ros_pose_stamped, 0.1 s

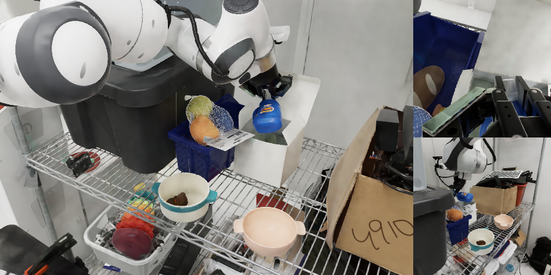R 913 -10 203, 54 2 -84, 28 -95 16, 20. Camera 84 -394 672, 68 48 -55, 58 -81 0
pose: {position: {x: 0.9127, y: -0.0102, z: 0.2031}, orientation: {x: 0.946, y: 0.158, z: 0.282, w: 0.036}}
gripper: {position: 0.0197}

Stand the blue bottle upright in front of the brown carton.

pose: {position: {x: 0.9152, y: -0.0093, z: 0.2036}, orientation: {x: 0.945, y: 0.158, z: 0.285, w: 0.035}}
gripper: {position: 0.0000}
